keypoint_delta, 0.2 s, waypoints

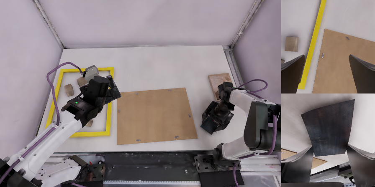R 335 839 304, -2 100 -6, 74 -2 -67, 65. L -169 656 392, -6 59 80, 93 -25 26, 87. Camera 856, -2 86 51, 100 3 0

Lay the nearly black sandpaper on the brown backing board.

R495460504528499470474501531 L479524488421526501453514430
